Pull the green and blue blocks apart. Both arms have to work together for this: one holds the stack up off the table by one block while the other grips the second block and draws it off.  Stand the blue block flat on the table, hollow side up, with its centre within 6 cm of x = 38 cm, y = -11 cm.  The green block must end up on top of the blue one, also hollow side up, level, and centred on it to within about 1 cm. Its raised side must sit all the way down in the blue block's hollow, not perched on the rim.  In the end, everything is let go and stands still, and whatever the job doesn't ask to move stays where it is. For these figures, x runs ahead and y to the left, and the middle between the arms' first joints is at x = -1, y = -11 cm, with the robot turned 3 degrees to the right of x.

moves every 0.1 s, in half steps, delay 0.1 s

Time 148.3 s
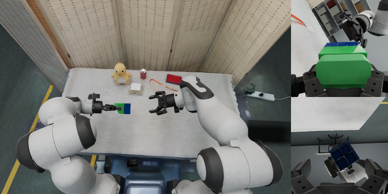C561 R504722356407536498501496400085e564627261 L467724352600507501507410457060e436631280

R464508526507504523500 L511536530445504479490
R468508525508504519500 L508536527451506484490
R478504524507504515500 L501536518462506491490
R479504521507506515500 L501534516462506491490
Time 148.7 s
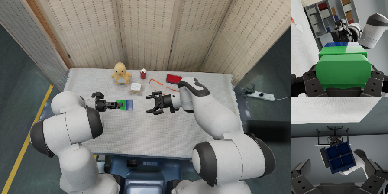C561 R499723356404529497502496400085e562628265 L470724356600496500496404473060e439635290

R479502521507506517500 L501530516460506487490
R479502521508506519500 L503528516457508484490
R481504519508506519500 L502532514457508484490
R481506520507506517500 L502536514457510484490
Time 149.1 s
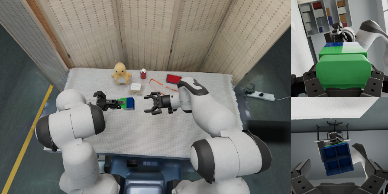C561 R497723356403523498502496400085e561629268 L472723358599487500487402485060e440638294

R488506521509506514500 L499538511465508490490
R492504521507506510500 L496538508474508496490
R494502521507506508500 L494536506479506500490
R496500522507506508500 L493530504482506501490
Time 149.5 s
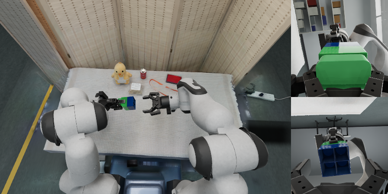C561 R495724356402521497502497400085e561630269 L473724359598482500482402492060e440641298

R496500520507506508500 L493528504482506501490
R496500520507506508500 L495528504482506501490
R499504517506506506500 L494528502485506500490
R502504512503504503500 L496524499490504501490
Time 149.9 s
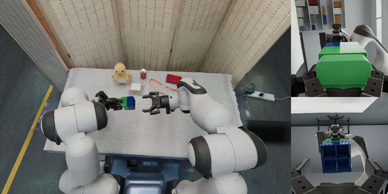C561 R494723358402518499500499400085e560630270 L472725359598482500482402498060e440642300

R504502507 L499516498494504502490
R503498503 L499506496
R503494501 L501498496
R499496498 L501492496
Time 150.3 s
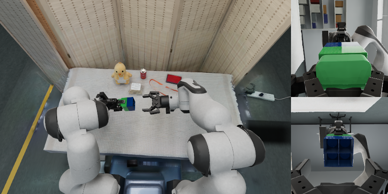C561 R495724359402517501499500400085e560630272 L472728360598482500482402501060e440644302

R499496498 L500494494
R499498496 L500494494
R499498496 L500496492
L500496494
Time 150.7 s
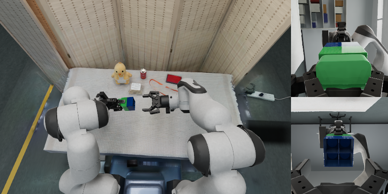C561 R495724359402517500499500400085e560630272 L472728360598483499483402501060e440644302

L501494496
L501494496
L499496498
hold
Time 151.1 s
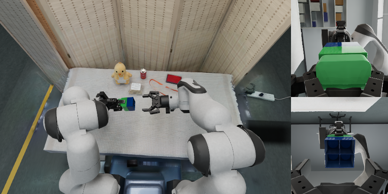C561 R495724359402517500500500400085e560630272 L472727359598483498483402501060e440643302

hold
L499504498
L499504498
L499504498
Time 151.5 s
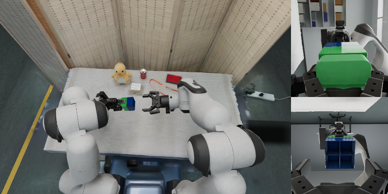C561 R495724359402517500500500400085e560630272 L472727359598483498483402501060e440643301

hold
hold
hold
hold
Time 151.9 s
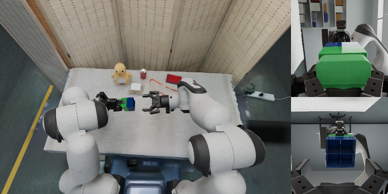C561 R495723359401517500500500400085e560630272 L472727359599483499483401501060e440643301

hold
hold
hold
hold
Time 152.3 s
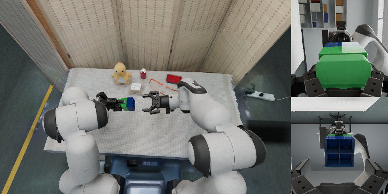C561 R495723359401517500499500400085e560630271 L472727359599483499483401501060e440643301

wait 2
R489504504
R474508504
R449512505
R426516506
R439516504
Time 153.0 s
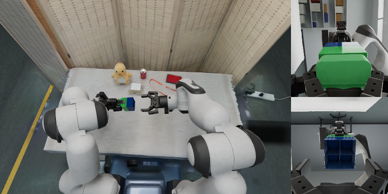C561 R491724359402518501499500400085e559630271 L472727359599483499483401501060e440643301

R439520506
R447522512
R451522517
R462522518
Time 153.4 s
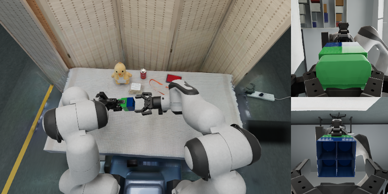C561 R482724357402518501499499400085e557630271 L472727359599483499483401501060e440643301

R464522519
R467522521
R467520523
R472520523
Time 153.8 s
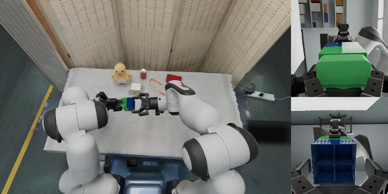C561 R478725357402518501498499400085e556631271 L472727359599483499483401501060e440643301

R475518522
R478518524
R484514517
R489512512
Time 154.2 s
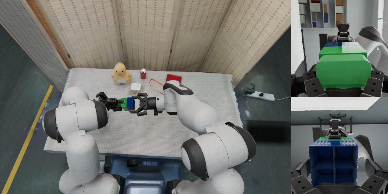C561 R476725357402518501499499400085e555631272 L472727359599483499483401501060e440643301

R491510511
R493510511
R495510510
R495510510501500502460
R495510510501500502460
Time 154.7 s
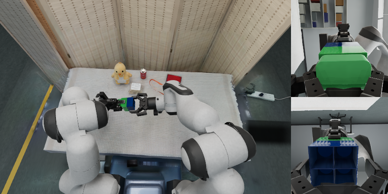C561 R476725357402518501499499400084e555631272 L472727359599483499483401501060e440643301

R495510510501500502460
R495510510503498501460
R492508502501496502460 L501498504
R492508502501496502460 L501498504
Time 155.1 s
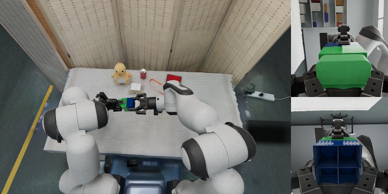C561 R476726358402518502497499400060e555631272 L472728359599483499483401501060e440643301

R492508502501496502460 L501498504
R492508502 L501498504
R492508502 L503498503
R496508501 L505498503
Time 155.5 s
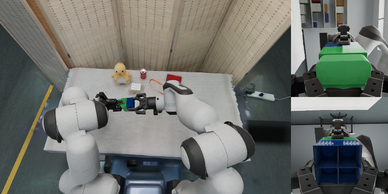C561 R476726358402517502498499400060e555631273 L471728359599484499484401501060e440643301

R498506501 L507496502
R498504501 L507496502
L509494501
L509494501
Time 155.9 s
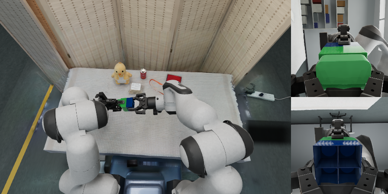C561 R476726358401517501499499400060e555632274 L471728359599484500484401501060e439643301

L509494501
L509494501
L509494501
L509494501
L509494501
R508502500 L501496502
R516500499 L494496502
R535496500 L482498501
R554494498 L471500501
R577490497 L463502501
R596486498 L453504502
R602494492503500491490 L454506500
R599498480507500483490 L459508496
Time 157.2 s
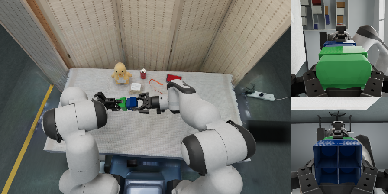C561 R484727360401517500499499400060e557632274 L468728360599484501484401499060e439643301

R584512466511498469490 L470510492499506496490
R570520455517496459490 L478510490499506496490
R556530449521496452490 L484510490499506496490
R547536448522496449490 L484510490497506499490
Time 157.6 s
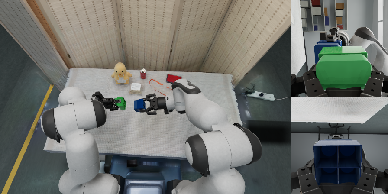C561 R494733357405532499502504400060e559630271 L466728360599484502484401499060e438644302

R538542448521494447490 L484508490497506499490
R535548450521492447490 L484508490497506499490
R532550455521490447490 L486506494499506498490
R531552459520490448490 L491506497
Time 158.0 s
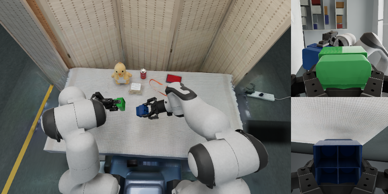C561 R497742352417555499509511401060e559628265 L464728359599483500483401500060e437645303

R531552463520490448490 L496504499
R532552467517490447490
R531552472515492447490 L504500499
R528550477515492447490 L504498499
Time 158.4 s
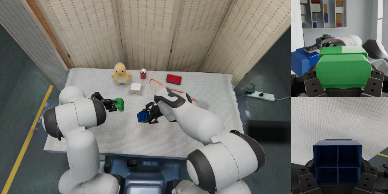C561 R498752348431572498520516403060e557628263 L463729359599483499483401500060e437646304

R528552481515492447490 L504496499
R527556485513490448490 L504496499
R525562492513490448490 L504496499
R522566497513490448490
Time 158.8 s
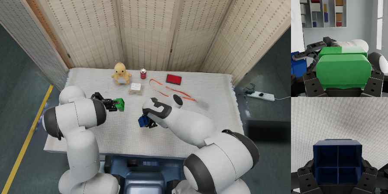C561 R500763343455589497533514407060e553629264 L464729359599483498483401500060e437646305

R522568504511490448490
R519568507512488450490
R516560510512488450490
R514550517512488452490
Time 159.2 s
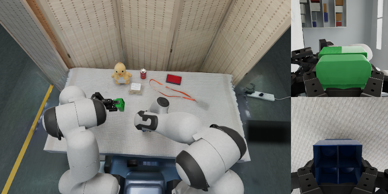C561 R502775340481598496546505411060e547631269 L464729359598483498483401500060e437646304

R508528525511494467490
R503518530511496476490
R504512532511498482490
R506504532510500486490
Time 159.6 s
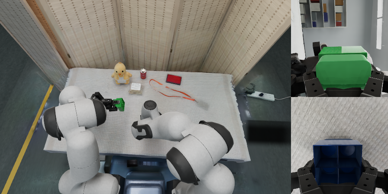C561 R503782339497600497552498414060e542634272 L464729359598483498483402500060e437646304

R504502528508502491490
R502500527507504496490
R505498522508506498490
R507500517508506498490
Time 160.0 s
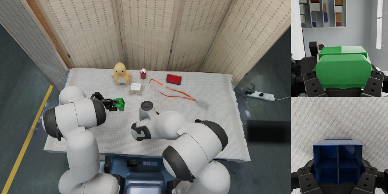C561 R503783340500600497553497415060e540636274 L464729359598483498483402500060e437646304

R509502514508506498490
R512504511508506498490
R514506506508506498490
R514506506508506498490
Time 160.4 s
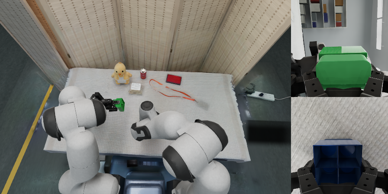C561 R503784340500600497553497415060e540636274 L464729359598483499483401500060e437645304

R514506506508506498490
R514506506508506498490
R514506506508506498490
R514506506508506498490
R514506506508506498490
R514506506508506498490
R514506506508506498490
R514506506508506498525
R514506506508506498525
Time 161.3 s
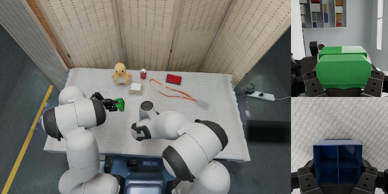C561 R503784340500600497553497415060e540636274 L464729359599483499483401500060e437645304

R514506506508506498525
R513506507508506498520
R507498510508504500507
R500490508507502502500
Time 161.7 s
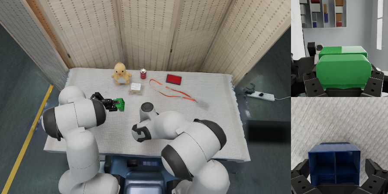C561 R505786340502600498551498414085e539636275 L464729359599483499483401500060e437645304

R496484508
R497486503
R497486499
R499488498
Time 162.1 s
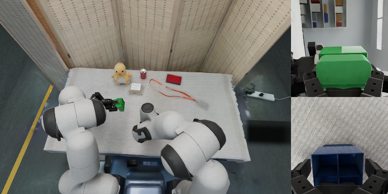C561 R505786341501600501551500414085e539636275 L464729359599483499483401500060e437645304

R499488498
R501492496
R502474480
R505456467
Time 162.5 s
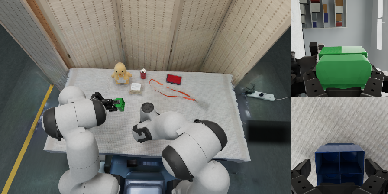C561 R504784341501600501551501414085e540636273 L464729359599483499483401500060e437645304

R501434470498502507500
R500418479498506513500
R497410490498512528500
R497408499495516539500
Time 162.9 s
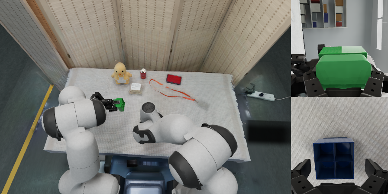C561 R504776339498600502549503413085e545632268 L464729359599483499483401500060e437645304

R495412504494514548500
R494416508494514550500
R488418514495514552500
R482418516495512552500
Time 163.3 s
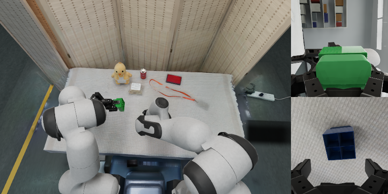C561 R503761340473596501537512408085e555627259 L464729359599483499483401500060e437645304

R477420520493512552500
R473420527493512552500
R469420537493512552500
R464418547494512554500
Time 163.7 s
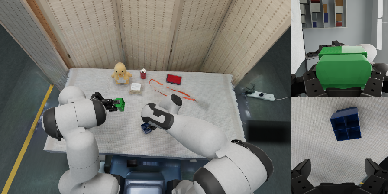C561 R501752341453588501527515405085e560625254 L464729359599483499483401500060e437645304

R460420552494510554500
R457422557492510555500
R454426560492510555500
R451430565492510555500
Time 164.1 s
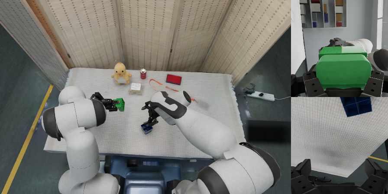C561 R496739346430571499515513402085e562625254 L464729359599483499483401500060e437645304

R444440570494510554500
R439450575494510554500
R441468573493508550500
R446484569493506544500
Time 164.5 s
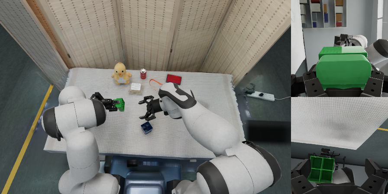C561 R488728350414551499506509401085e562626257 L464729359599483499483401500060e437645304

R455494564495506537500
R467500556500506527500
R472502551502506527500
R472498546503506529500
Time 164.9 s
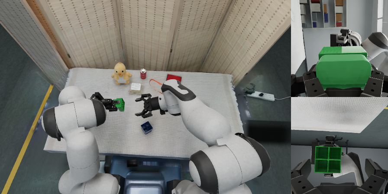C561 R484727353408540499503503400085e559627262 L464729359599483499483401500060e437645304

R472496544501504531500
R474500546501506531500
R474504546501506529500
R474506546503506529500
